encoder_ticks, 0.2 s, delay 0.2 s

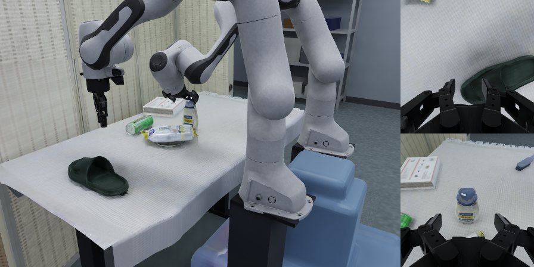R joints 26 28 22 -106 -52 95 99, 491 16 170, 25 -73 -64, -95 -31 -1, 85. L joints 33 13 -19 -120 5 133 85, 556 396 177, 0 0 -100, -88 48 0, 45. Camera -375 1088 573, 55 -75 -37, -81 -59 0
2342,2369,2301,841,1452,3127,3171,85,2421,2196,1836,680,2109,3557,3012,45

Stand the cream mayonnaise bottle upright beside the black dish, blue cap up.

done
